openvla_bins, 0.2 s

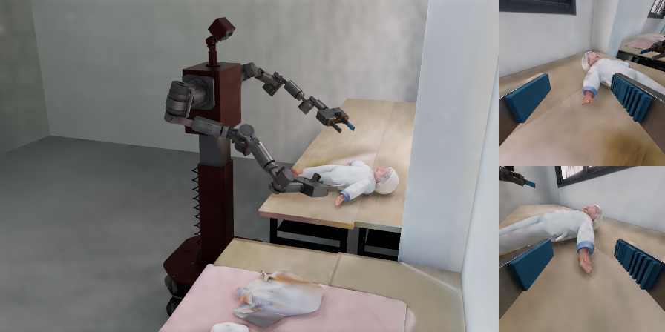R 329 84 2046, 76 0 65, 62 26 -74, 74. L 494 -190 2494, 47 59 -66, -87 17 -46, 74. Base. Camera 888, 0 -94 -34

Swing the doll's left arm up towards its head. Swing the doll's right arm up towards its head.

129 130 130 128 127 128 255 128 136 129 124 132 127 255 128 128 128
